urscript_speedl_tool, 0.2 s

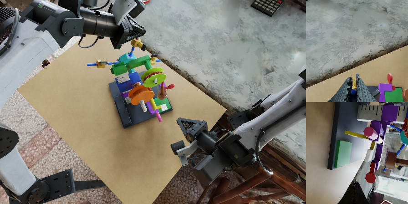R 80 622 177, -64 36 68, -25 -93 26, 0. L -44 432 388, 75 58 31, 39 -2 -92, 8. Camera 709, -2 93 37, 100 2 0

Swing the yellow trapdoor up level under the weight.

speedl(in_tool([0.000, 0.000, 0.000, 0.00, 0.00, 0.00]), a=5) # right
rq_move(255) # right
speedl(in_tool([0.003, 0.001, 0.000, 0.00, 0.00, 0.00]), a=5) # left
rq_move(242) # left
